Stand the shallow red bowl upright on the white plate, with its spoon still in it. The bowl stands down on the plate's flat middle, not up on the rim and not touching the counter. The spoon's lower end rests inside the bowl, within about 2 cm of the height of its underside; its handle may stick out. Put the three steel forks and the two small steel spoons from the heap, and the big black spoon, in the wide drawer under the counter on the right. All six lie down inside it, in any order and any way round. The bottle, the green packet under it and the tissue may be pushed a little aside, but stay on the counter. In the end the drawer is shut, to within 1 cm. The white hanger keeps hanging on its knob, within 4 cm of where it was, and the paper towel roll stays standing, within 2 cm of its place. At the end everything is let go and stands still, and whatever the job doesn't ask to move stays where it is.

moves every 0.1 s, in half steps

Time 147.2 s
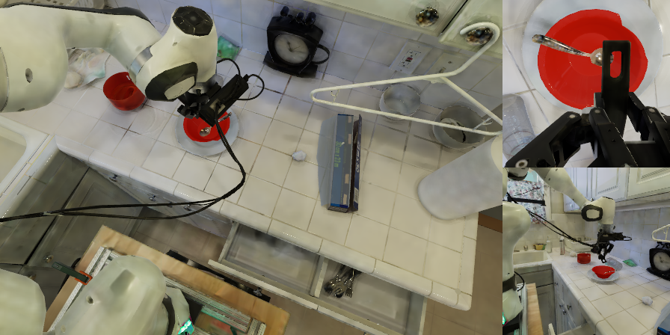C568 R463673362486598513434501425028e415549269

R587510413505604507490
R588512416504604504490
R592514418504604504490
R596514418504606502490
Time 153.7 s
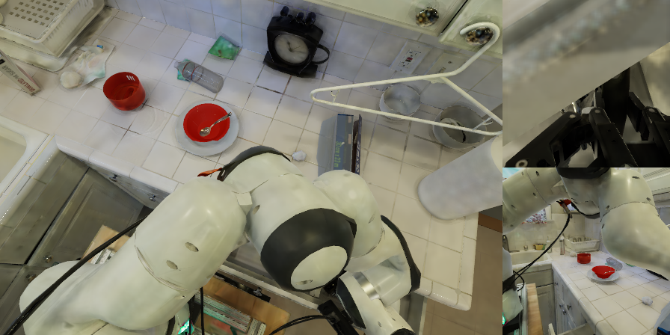C568 R571741250497594534436472572028e509591272

R498494504
R498496502
hold
hold
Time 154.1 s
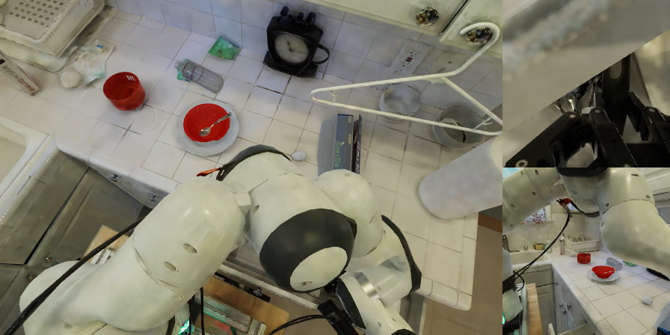C568 R571741251497594535436471572028e509591272

hold
hold
R500502500498498500514
R500502500498498500513
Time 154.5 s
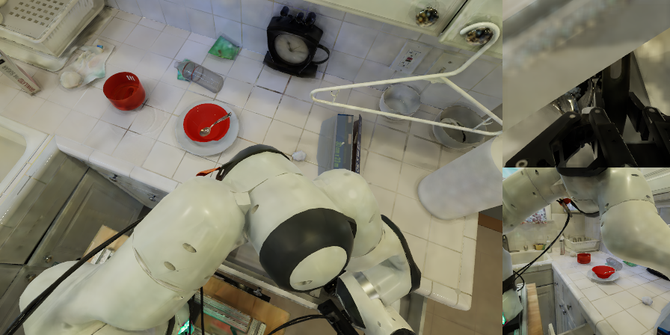C568 R570741251497594534436472572031e508591272

R500500500498500500513
R500500498500500502505
R496470485488492501500
R491438471474484499500
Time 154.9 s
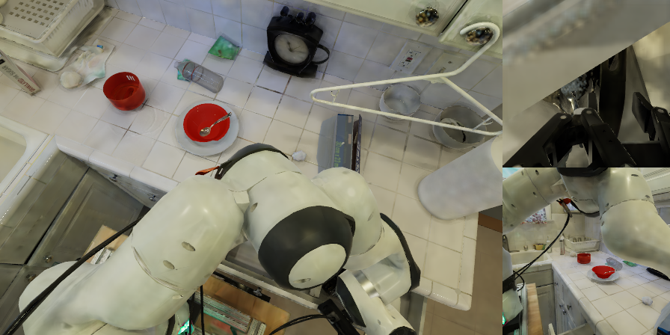C568 R571740251497594533435473571040e508590273

R480402461462476500500
R468378462454472499500
R454362462450472500500
R442356459447472502500
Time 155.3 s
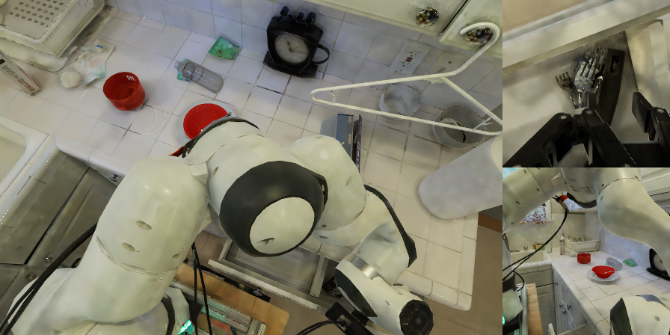C568 R568724243496600508423491563040e496580281

R425376435453472505500
R415400414461474506500
R408446389477476505500
R408480371489478507500
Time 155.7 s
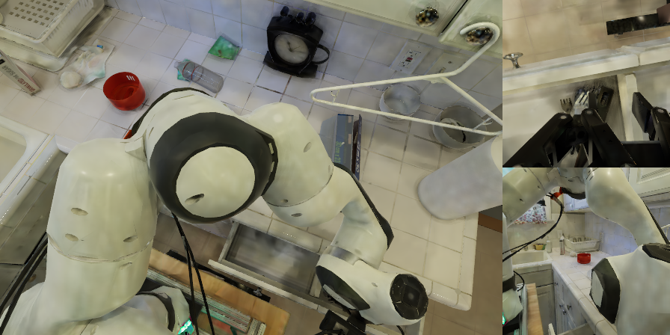C568 R557710232495599488414502551040e484572285

R425530385508478503500e544484453
R444564409520478500500e578500435
R477594453533482494500
R500612484537484490500
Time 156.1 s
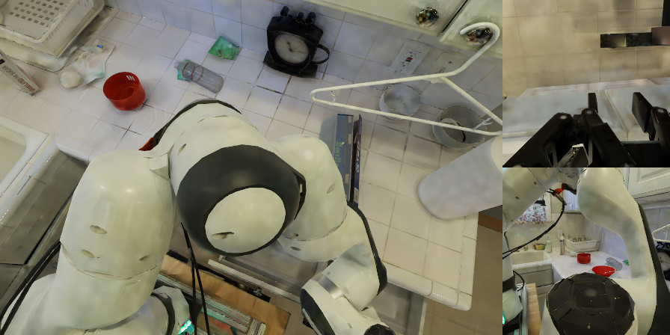C568 R546720219495600497409497541040e492572279

R521596510534490488500
R538578520525492489500
R541556527517494492500
R539542533513496493500
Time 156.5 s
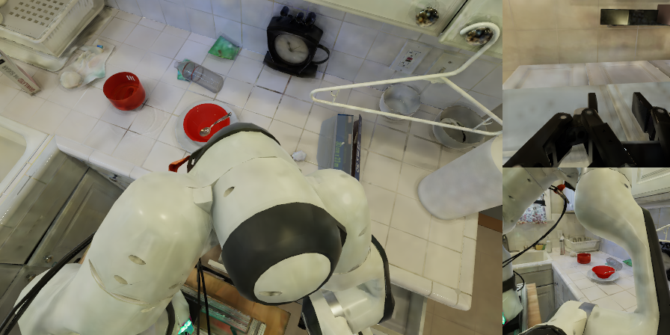C568 R547729221500600509408496538040e501575271

R534536534511498495500
R530532534508498497500
R537528549519500494500
R545526566527500489500
